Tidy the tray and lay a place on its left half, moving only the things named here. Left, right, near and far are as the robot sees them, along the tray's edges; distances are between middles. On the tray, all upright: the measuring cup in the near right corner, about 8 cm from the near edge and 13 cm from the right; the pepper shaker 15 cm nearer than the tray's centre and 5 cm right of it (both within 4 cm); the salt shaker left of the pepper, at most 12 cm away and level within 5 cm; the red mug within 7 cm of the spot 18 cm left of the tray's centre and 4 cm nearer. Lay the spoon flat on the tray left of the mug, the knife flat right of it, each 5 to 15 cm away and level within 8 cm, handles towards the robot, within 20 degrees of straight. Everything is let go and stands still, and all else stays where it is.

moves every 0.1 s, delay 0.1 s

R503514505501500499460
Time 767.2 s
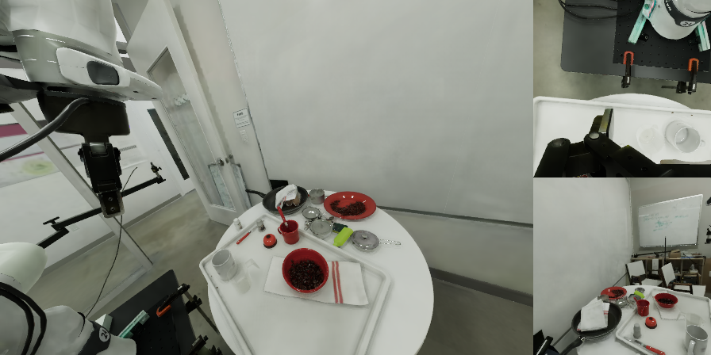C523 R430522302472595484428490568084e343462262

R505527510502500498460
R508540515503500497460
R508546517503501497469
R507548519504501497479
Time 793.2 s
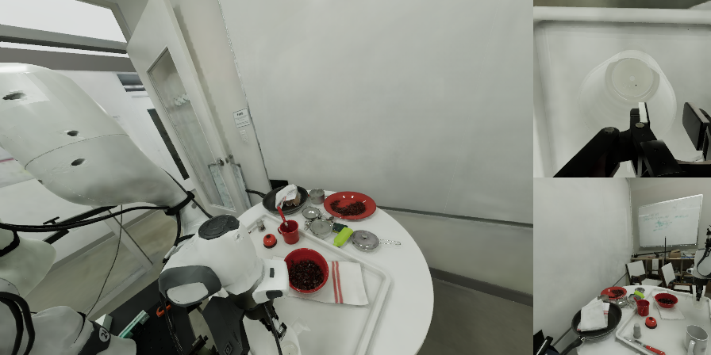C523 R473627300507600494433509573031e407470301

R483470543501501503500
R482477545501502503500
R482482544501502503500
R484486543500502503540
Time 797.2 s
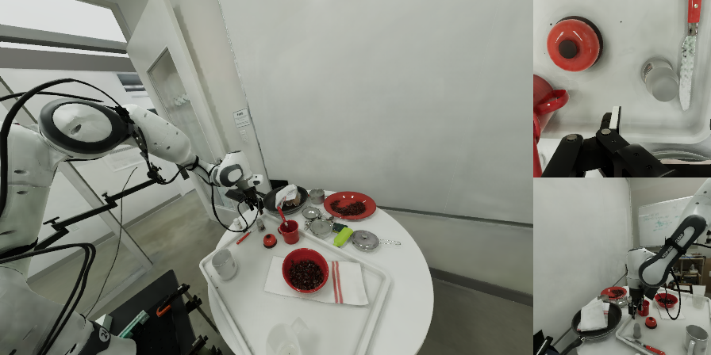C523 R458618416503600502431501573072e397485338

R495501502498502502500
R495501500498502502500
R495501499498502502500
R496501499499502502500
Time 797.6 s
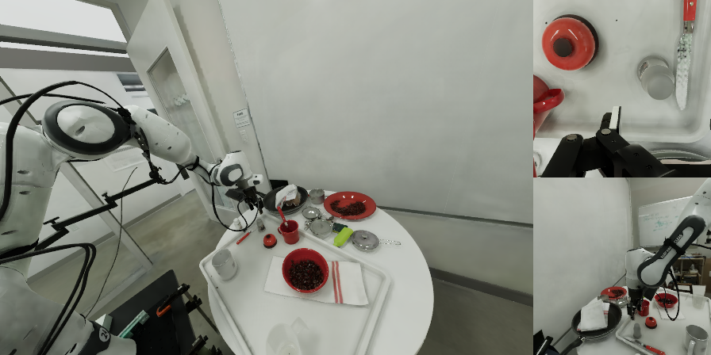C523 R457618417502600501432501573072e397486339

R498500500
hold
hold
hold
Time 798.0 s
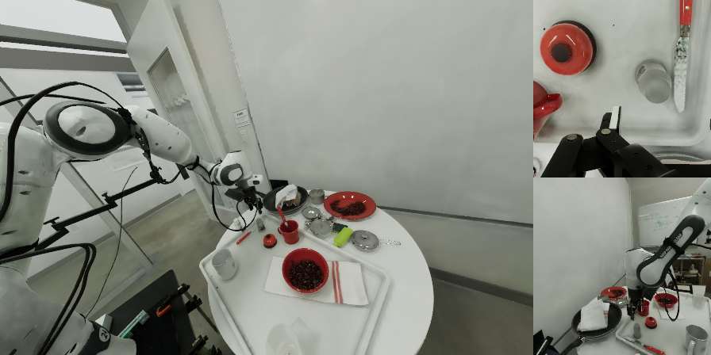C523 R456618417501600500433500574072e397486339

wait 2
R500515499
R499530499
R499543500
R501550502
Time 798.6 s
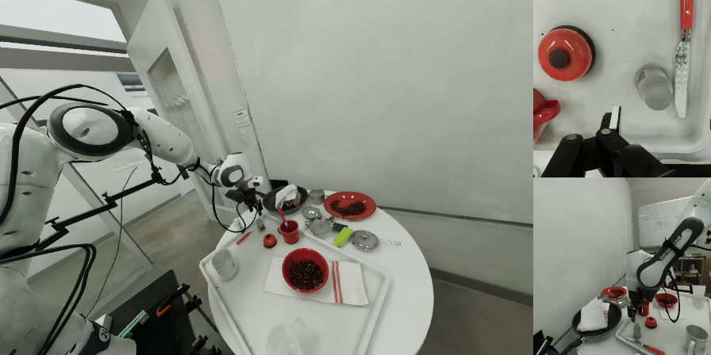C523 R455622416499600499433500574072e398488340

R503538504
R504527505
R505516506
R505513506503500498500
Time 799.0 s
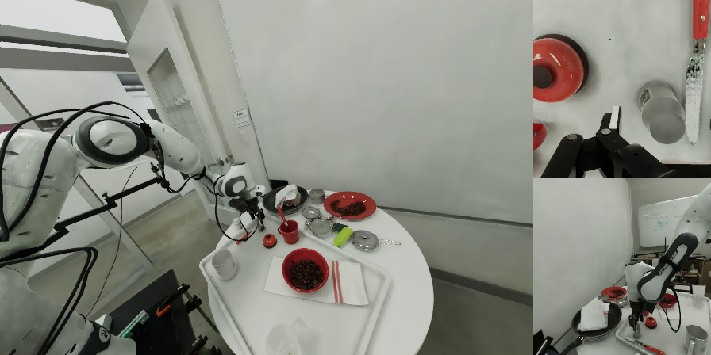C523 R454634415499600498433501574072e400494344

R505515506503500498500
R505516505502499498500
R505516504
R505511504502499498500
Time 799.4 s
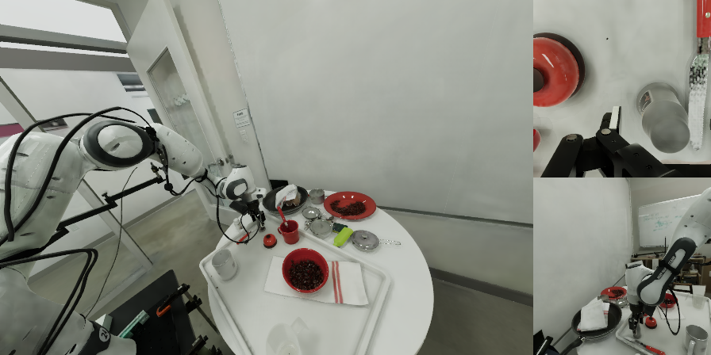C523 R454638416499600498433501575072e401497345

R505506505503499498500
R505502505503499498500
R504500504503499498500
R504500503503499498460
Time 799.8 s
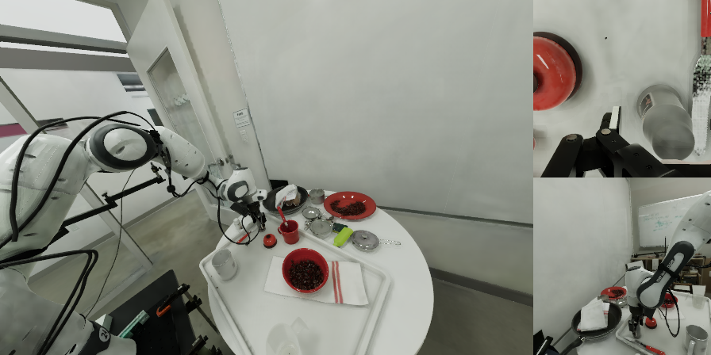C523 R455640416499600498433501575072e402498346

R504500503502499498460
R502501501502499499460
R501501500501499499460
R500501499501499499460
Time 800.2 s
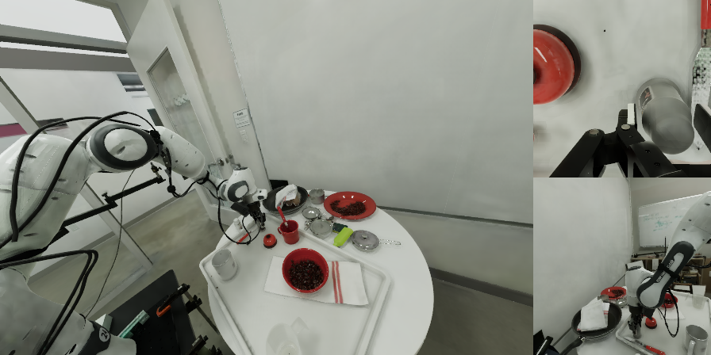C523 R456640417500600500434500575044e402499346

R499500498500499500460
R499501497500499500463
R498501497500499500463
R498501497499499500463
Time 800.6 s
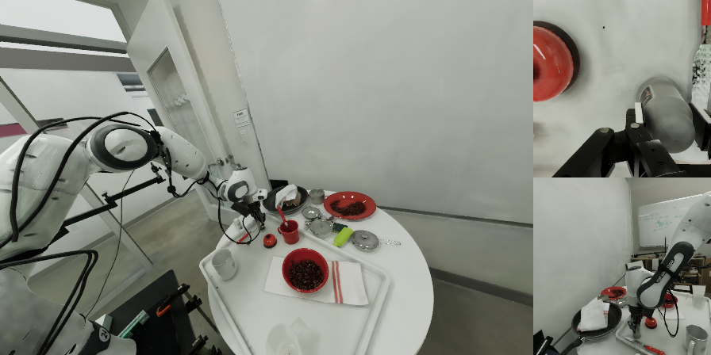C523 R456640418501600500433500575037e402499346

R498501497
R498501497
R498501497
R498501497
R498495497
R498489497
R498481493
R497473491
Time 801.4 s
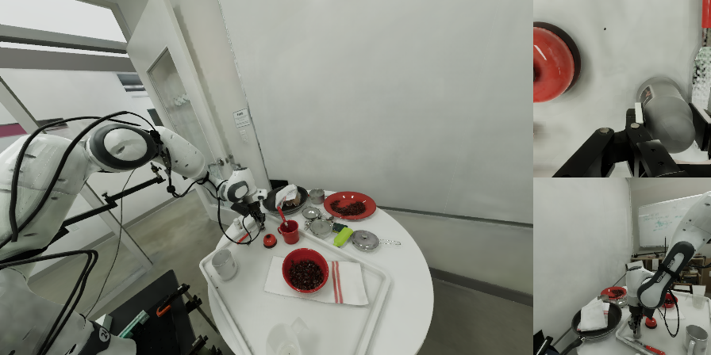C523 R455640417500600500433500574037e402498346

R499473493
R500475496
R502480498
R502485498
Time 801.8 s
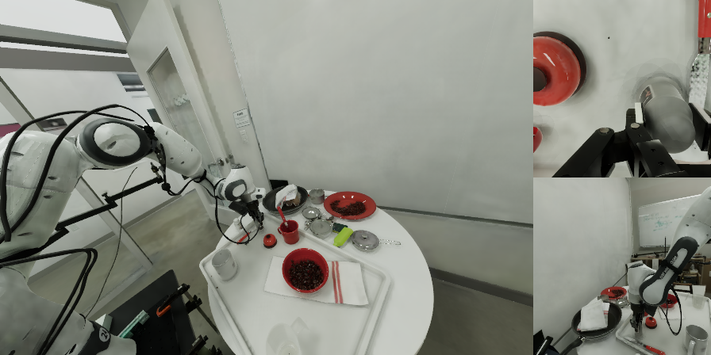C523 R454636415500600500433500574037e401495344

R503488499
R503489500
R503489500
R502491500
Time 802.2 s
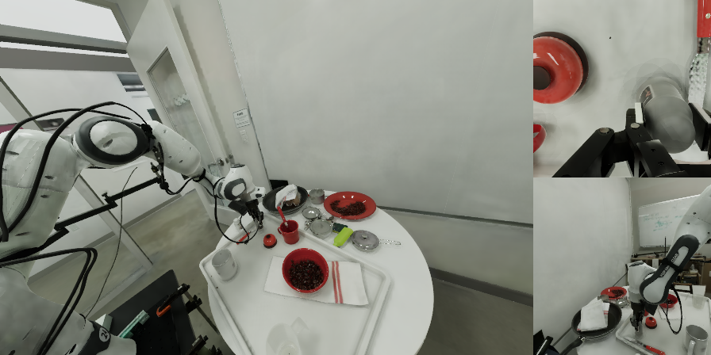C523 R455634415500600501433500574037e401494343

R501495499
hold
hold
R500502500
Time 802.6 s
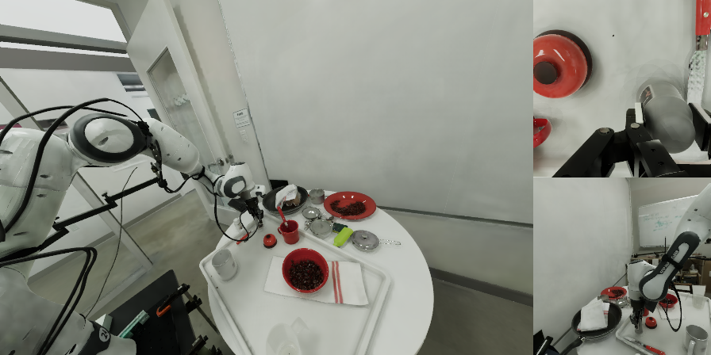C523 R455632415500600500433500574037e400492343

R500502501
R500502501
R500502501
R501502501
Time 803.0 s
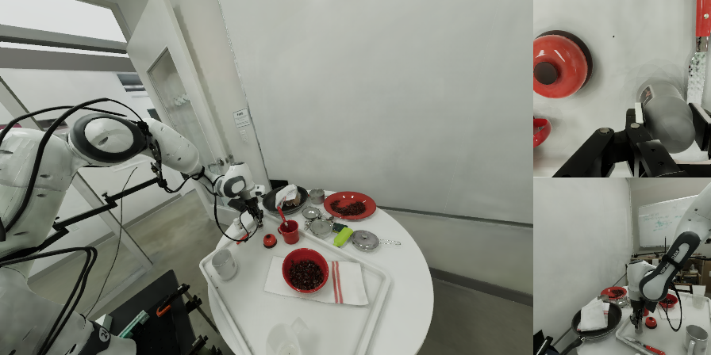C523 R455632415500600500433501574037e400492343

R501502501
R501502501
R501502501
R501502501
R497497488
R493491476
R490485464
R488479457
R488476453
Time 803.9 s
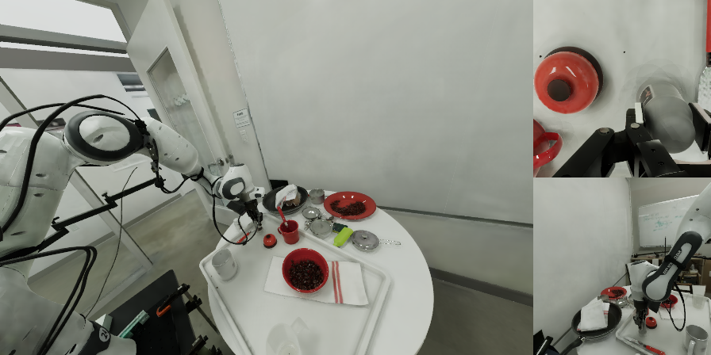C523 R454632408500600497434502575037e399489340

R489475450503499499490
R490477448504499499490
R492479447504498500490
R494481447504498500490
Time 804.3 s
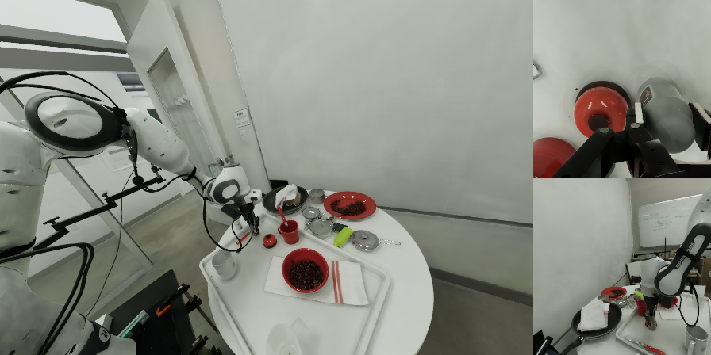C523 R451629396500600497434502575037e397482335

R495482448504498499490
R497484450504498499490
R497485450504498499490
R499486450503498499490
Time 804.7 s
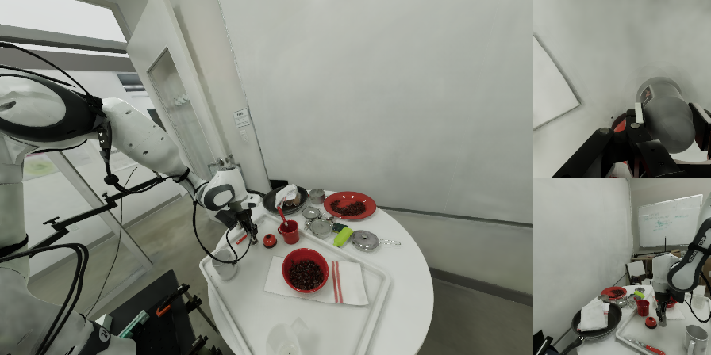C523 R451626381499600497434502575037e396476327

R500487450503498499490
R502488451504498498490
R502490452504498498490
R503491452504498498490
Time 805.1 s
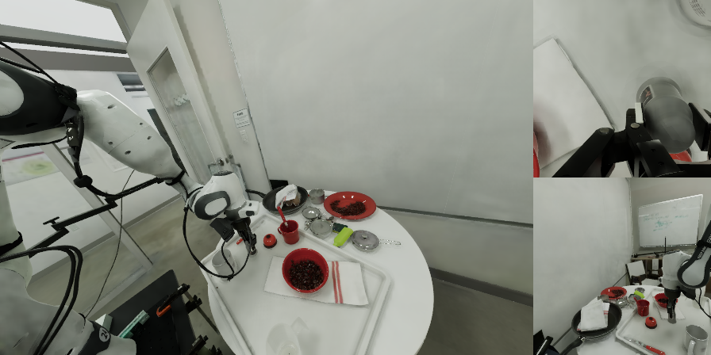C523 R451625366499600497434502575037e396472321

R504493452504499498490
R505494452504499498490
R506495452504499498490
R506496453504499498490
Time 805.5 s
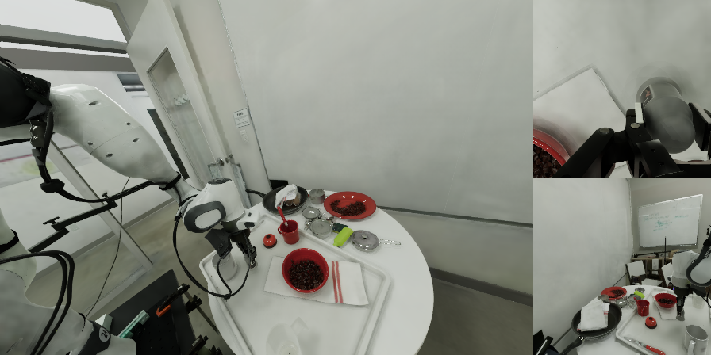C523 R452626352499600497434501575037e397469315

R506497454504499498490
R506498454504499498490
R507500455504499497490
R507502455504499497490
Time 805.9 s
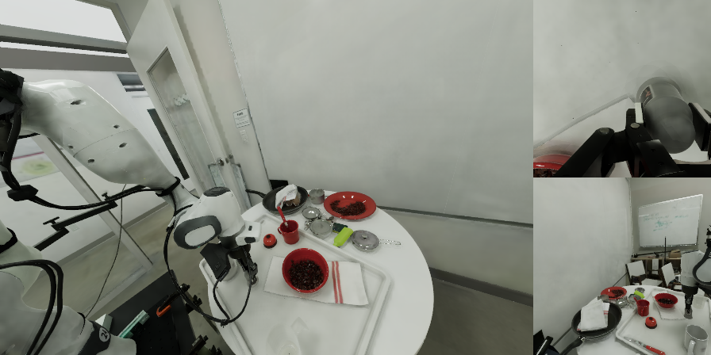C523 R453628337498600497433501574037e399468310

R507504456504500497490
R506502470503500497490
R506505475503500497490
R505507480503499497490
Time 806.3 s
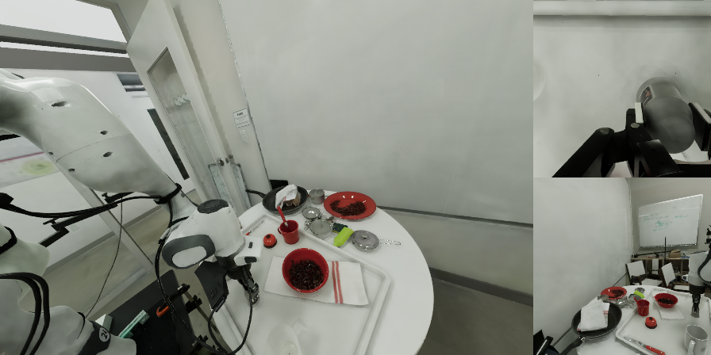C523 R454630324498600498434501575037e402468306

R505510480503499497490
R506509484503500498490
R506511488502500498490
R507511492502500497490
